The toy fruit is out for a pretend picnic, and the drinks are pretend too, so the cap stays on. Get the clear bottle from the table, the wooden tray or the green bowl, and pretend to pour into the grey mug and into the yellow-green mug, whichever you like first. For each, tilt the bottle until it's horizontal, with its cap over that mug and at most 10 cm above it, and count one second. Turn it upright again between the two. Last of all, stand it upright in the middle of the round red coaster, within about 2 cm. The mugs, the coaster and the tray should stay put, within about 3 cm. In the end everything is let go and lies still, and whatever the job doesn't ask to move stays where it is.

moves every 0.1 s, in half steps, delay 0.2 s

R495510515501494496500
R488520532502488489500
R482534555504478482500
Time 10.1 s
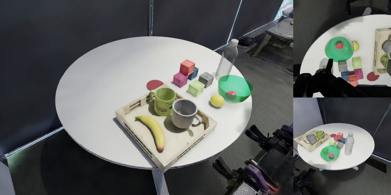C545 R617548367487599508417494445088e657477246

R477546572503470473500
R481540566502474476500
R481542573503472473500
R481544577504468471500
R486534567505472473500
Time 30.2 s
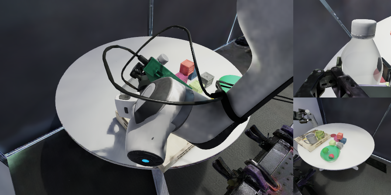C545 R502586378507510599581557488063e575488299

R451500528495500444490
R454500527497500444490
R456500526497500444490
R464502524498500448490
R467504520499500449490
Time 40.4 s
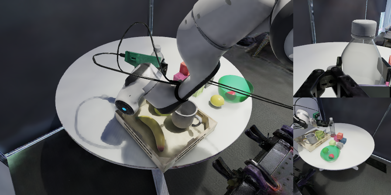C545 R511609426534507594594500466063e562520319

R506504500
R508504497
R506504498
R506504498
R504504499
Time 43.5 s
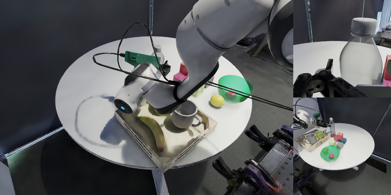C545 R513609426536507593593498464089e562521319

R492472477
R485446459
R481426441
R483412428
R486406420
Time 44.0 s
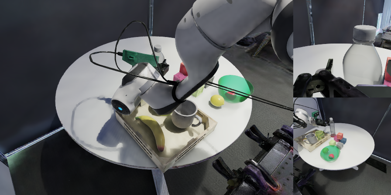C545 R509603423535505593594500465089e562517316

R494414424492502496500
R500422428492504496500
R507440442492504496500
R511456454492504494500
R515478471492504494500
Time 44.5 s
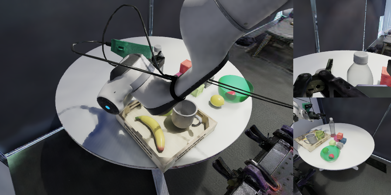C545 R503586410534504594594502466089e564507310

R519494483494504494500
R520504491494504496500
R519508493494504496500
R517508494494504496500
R515506495494504496500
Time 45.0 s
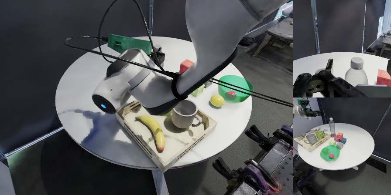C545 R503583407534505594594501466089e566503308

R513504495495504498500
R508500497
R504498499
hold
hold
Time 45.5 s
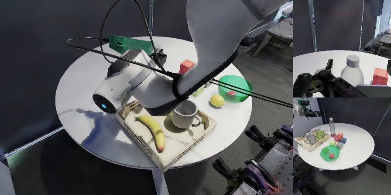C545 R505583406536506593593499464089e566503307

hold
hold
hold
hold
hold
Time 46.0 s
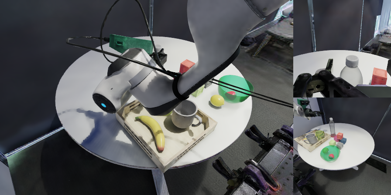C545 R505583406536507593593499464089e566502307

hold
hold
hold
hold
hold
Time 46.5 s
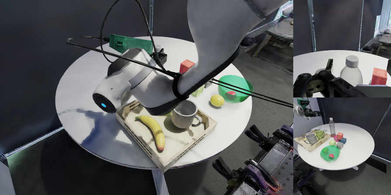C545 R505583406536506593593499464089e566502307

hold
hold
hold
hold
hold
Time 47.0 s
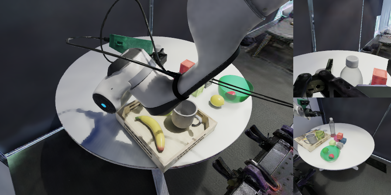C545 R505583406536506593593499464089e566502307

done
